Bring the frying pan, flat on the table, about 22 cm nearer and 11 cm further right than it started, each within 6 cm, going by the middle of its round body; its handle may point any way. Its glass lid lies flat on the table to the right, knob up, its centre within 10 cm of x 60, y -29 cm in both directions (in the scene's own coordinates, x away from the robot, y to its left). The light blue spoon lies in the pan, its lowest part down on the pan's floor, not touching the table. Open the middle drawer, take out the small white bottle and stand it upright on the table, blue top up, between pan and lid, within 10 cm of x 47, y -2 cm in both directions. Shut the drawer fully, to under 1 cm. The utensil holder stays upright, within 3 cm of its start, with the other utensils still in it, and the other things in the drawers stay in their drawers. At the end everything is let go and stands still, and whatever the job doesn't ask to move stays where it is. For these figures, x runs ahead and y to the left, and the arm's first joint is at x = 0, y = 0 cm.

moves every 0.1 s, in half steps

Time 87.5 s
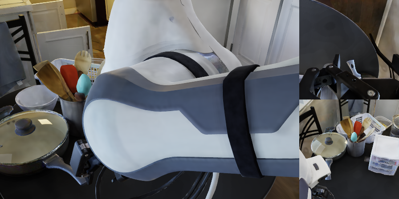C534 R479605344478597512417487446088e581515260

R487512515499498498471
R476522532498496496471
R452542561496490493474
R431556587497486488484
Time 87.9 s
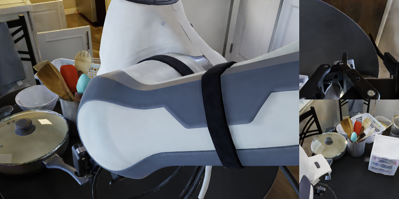C534 R476608347478597512417488445062e576512265

R416570610495484485495
R403582621492482484500
R396588624489482483500
R393588626490482485500
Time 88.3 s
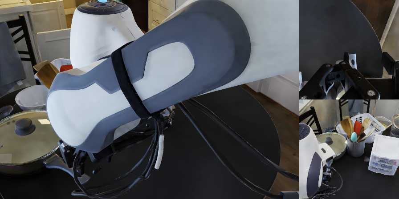C534 R466618362485599508421493439059e558506286

R390588625490480485500
R390586625491480487500
R390584625491482487500
R392584624491482487500
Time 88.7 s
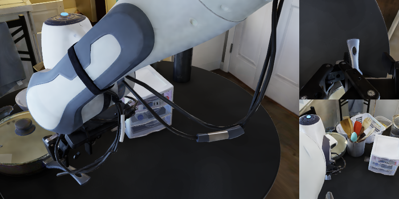C534 R452630379491600504427497432059e541510311

R400580618490484485500
R407576615492486484500
R425562597493490486500
R440548578495492489500
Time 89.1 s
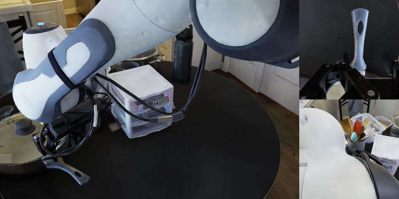C534 R440641393496600500431498427059e529520330

R462528550497494490500
R479512530499494494500
R493500517499496494500
R501494511502496495500
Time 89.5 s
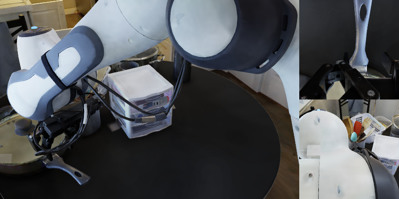C534 R436645397497600499432497426059e525526336

R504492509502496495500
R505494506502496495500
R504496505
R504500503
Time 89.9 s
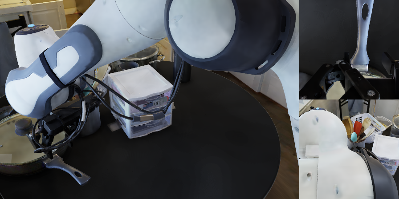C534 R436644398499600500433499425059e524526335

hold
hold
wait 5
R499516498
R499534498
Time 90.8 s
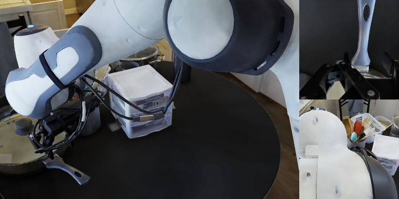C534 R436645398500600499434500425059e524527336

R496552497
R495560498
R494552501
R492544502
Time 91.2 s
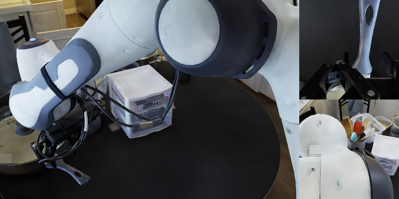C534 R437652397501600498435500424059e522529338

R493536504
R493530504
R493522504
R492520502
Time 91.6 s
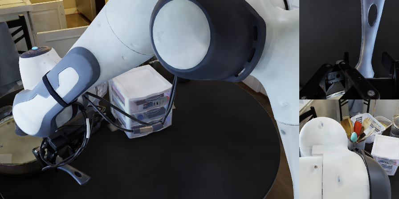C534 R437657397501600498435500424059e521531339

R492518502
R493518504
R495520503
R495516503502504504500
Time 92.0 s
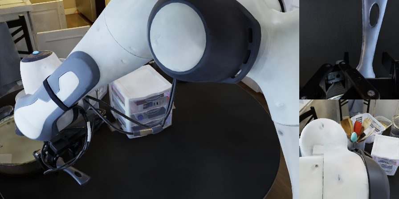C534 R437659397501600498435499424059e520532340

R495512503502504504500
R493506504504504503500
R491502504504504503460
R491502504504504505460
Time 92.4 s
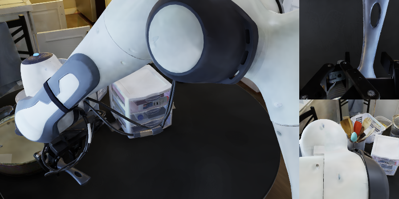C534 R437660397501600499435500424051e520533340

R494502501502504504460
R498502501501504502460
R502502499500502500463
R502502499500502500473
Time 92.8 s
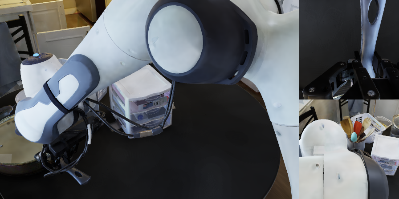C534 R436660398500600499434499425026e519533340

R502502499500502500473
R502502499500502500473
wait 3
R508488485
R514476473
R528476439
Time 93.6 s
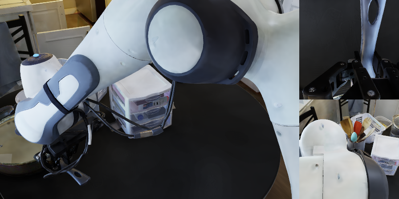C534 R435660397500600499433499425026e520533340

R544476407
R566476381
R585476365498496496490
R608476367497494495490
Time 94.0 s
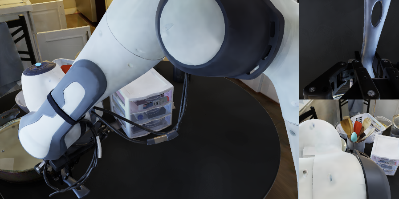C534 R440660386498600501432499427025e523526334

R624474377497494495490
R640476391496496495490
R648476403496496497490
R652476414
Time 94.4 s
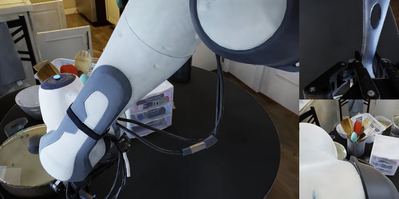C534 R455660373499600501432500426024e530518326

R655476420
R650476424
R643474428
R616480441
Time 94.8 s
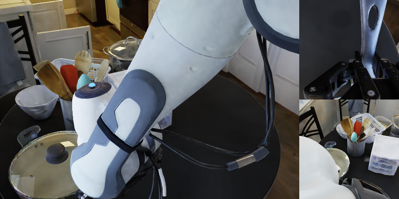C534 R472660365499600500432499426024e537512317

R589484454
R557492470
R537498480
R524498486
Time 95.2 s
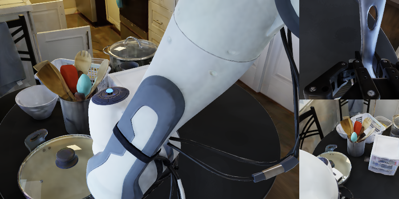C534 R479660362499600501432500427024e541510313

R522498487496496497490
R522498487496496497490
R522498487496496497490
R522498487496496497490
R522498487496496497490
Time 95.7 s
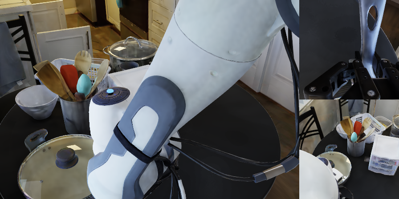C534 R479660362498600501432500426024e541509313

R522498487496496497490
R518498487
R516498488
R514498487
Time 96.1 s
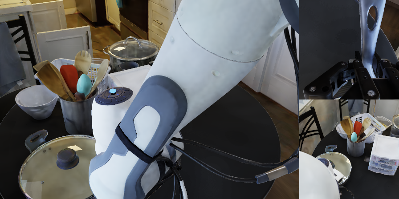C534 R480660361498600501433499426024e541509312

R512498488
R513498489496498497540
R513498489496498497540
R511498490496498497540
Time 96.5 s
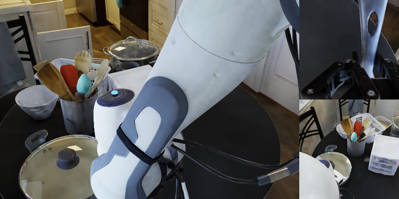C534 R481661360499600500433499426033e541509312

R501490497499496498540
R487462509502498499532
R480438514503498501523
R465404528503500501513
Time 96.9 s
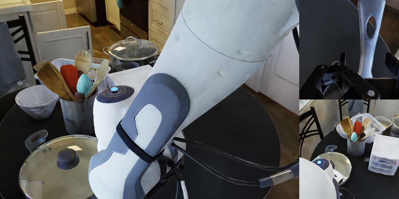C534 R482658360500600499433499426073e543508309

R455378540
R432380560501506502500
R413392576501512502500
R394426592501518502500
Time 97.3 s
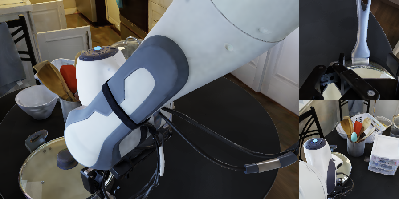C534 R474640367499600500431500427074e547507303

R384460604498522501500
R377488616497524499500
R372510625496526497500
R372520630496528495500
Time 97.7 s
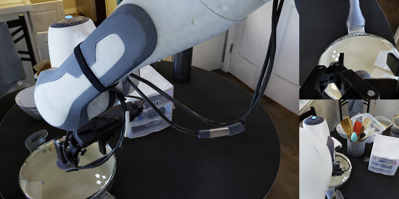C534 R459632379498600500424498435074e541509312

R373524631497528495500
R392526615497524495500
R408528599500520496500
R439530570502514495500
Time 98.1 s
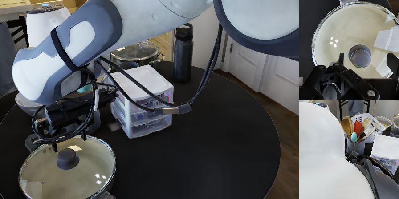C534 R445631391497600498418497442074e533516325

R462528550502508495500
R480526537504506494500
R488524530504506494500
R494524528504506494500
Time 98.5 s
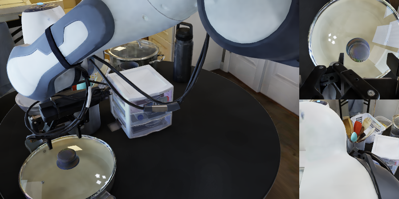C534 R442632394497600498417497444074e531518328

R495524527504504494500
R493524521504504494500
R494520514
R495512509
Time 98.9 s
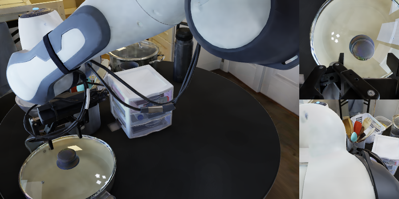C534 R441635397500600500416500445074e529521330

R497502504
R501496502
R504492498
R503494496
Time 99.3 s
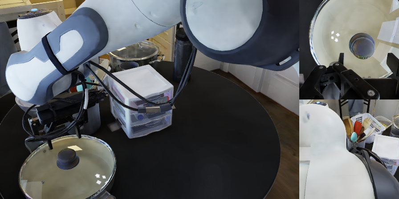C534 R441635397500600500416500445074e528521331

R505496496
R505496496
R505496496
R505496496
R505496496
R505496496
R505498496
R505500496
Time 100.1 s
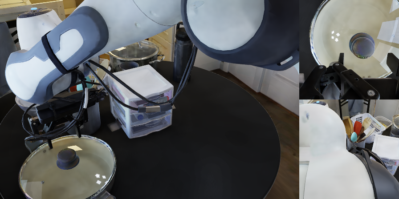C534 R441635397500600500416500445074e528521331

R505500496
R503502496
hold
hold
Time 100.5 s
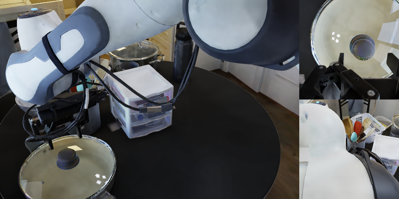C534 R442635397501600500416500445074e528521330

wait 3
R491522504
R486542507
R485544510
R483554511
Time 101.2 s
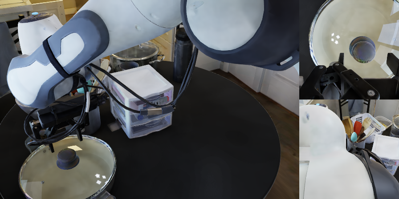C534 R442638396501600499416500445074e528521331

R482556513
R482554513
R483546515
R485540514
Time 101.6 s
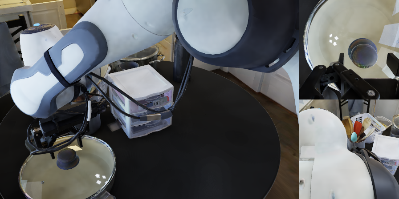C534 R441643396501600499417500445074e526523333

R486536513
R486534513
R486534513
R486534513
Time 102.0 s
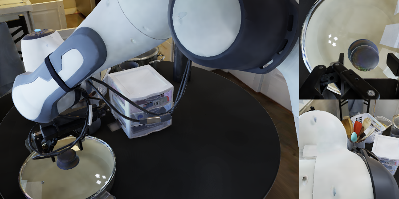C534 R441646396501600499417500445074e525525334

R488532512
R488526512
R488522512
R488518512
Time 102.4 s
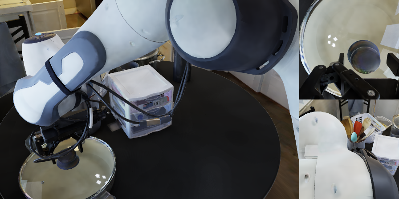C534 R441648396501600499417500445074e525525335

R488516512
R488516512501500502460
R488516512501500502460
R490514512501500502460
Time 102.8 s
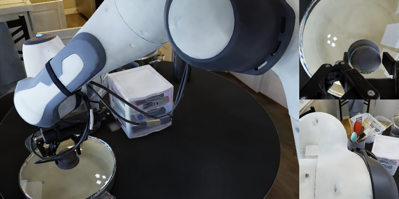C534 R440649397500600499417500445056e524526335

R492510511501500502460
R493504508501500502460
R494500505501500502460
R494500505501500502460
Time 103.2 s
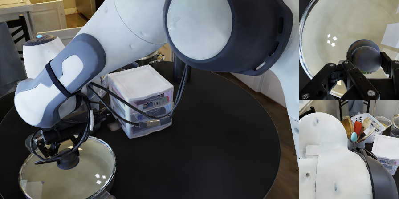C534 R440649397500600499417500445052e524526335

R494500505
R494500505
R494500505
R494500505
R494500505
R494472505
R495446507
R518414509
R541384511
R595388512
R643404506
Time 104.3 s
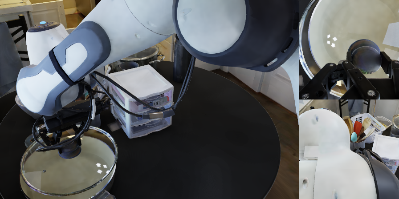C534 R442643401499600501416500445052e527524334

R683434495
R700454485495498498490
R700464480
R691466480
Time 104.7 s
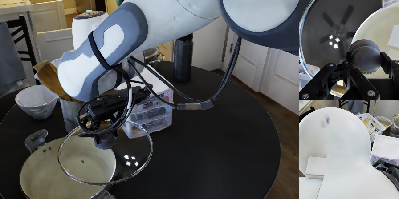C534 R470638405501600499416501446052e538515327

R684466481
R681464483
R677464489
R674464495
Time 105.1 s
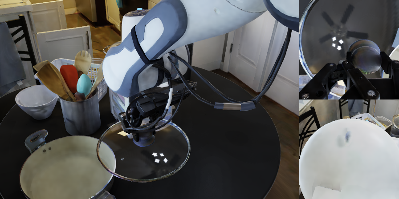C534 R494638407502600499416501446052e546511321

R668464507
R664466516
R656468528
R652472537503500505490
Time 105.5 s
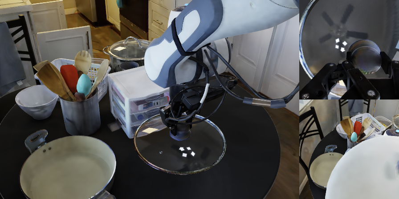C534 R524638414502600499416501446052e552509318

R641478551503506505490
R632486565501512506490
R619498584500520504490
R607512606500528504490
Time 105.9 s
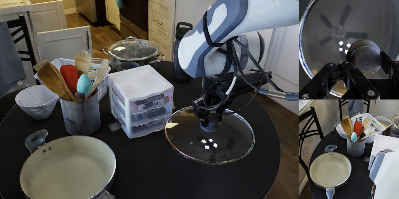C534 R546638423502600500411502454052e556510323

R592526624499536507490
R582536636499544507490
R577540643499550507490
R574542646498554505490
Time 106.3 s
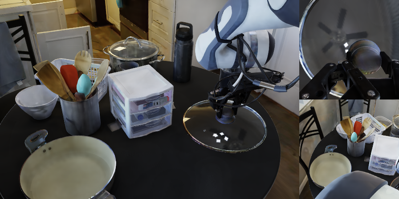C534 R562645441502600501403502474052e557518338

R559550625498546505490
R544556603496538506490
R521566565496524506490
R503572538495516507490
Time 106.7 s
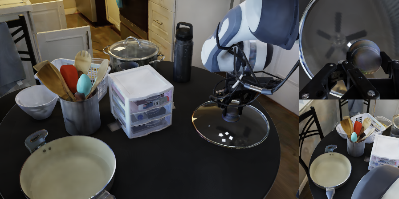C534 R570657454503600501400503491052e558529352

R492558520497508508490
R489544514499506507490
R487522511502504508490
R487504509502504508490
